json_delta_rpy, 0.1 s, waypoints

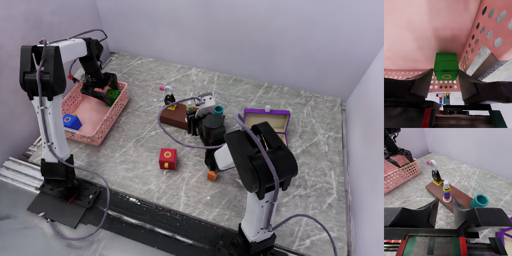R 357 -10 118, 77 63 -10, 63 -77 -1, 39. L 407 374 48, 5 -2 -100, 100 8 5, 72. Camera -211 -204 799, 59 21 -78, 33 -95 -1

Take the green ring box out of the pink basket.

{"right": {"position": {"x": 0.7, "y": 0.2, "z": 0.9}, "rotation": {"roll": -0.5, "pitch": 0.5, "yaw": 0.0}, "grip": 0.45}, "left": {"position": {"x": -4.2, "y": 2.0, "z": 5.3}, "rotation": {"roll": 0.9, "pitch": 1.2, "yaw": 0.4}}}
